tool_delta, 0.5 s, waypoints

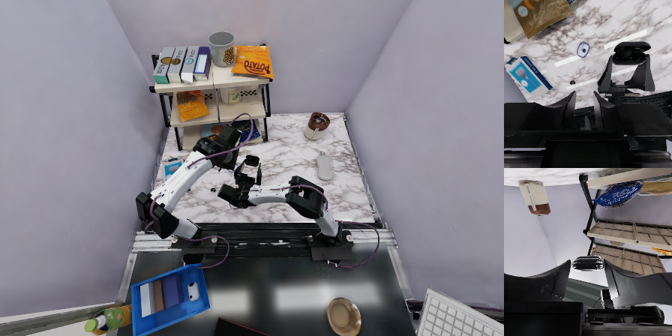R -3 800 470, 24 20 95, -97 1 24, 69. L -103 740 438, 8 86 50, 96 6 -27, 32. Camera 964, 0 87 49, 100 0 0

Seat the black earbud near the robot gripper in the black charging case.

R500500500500500500459 L549576494506541493501
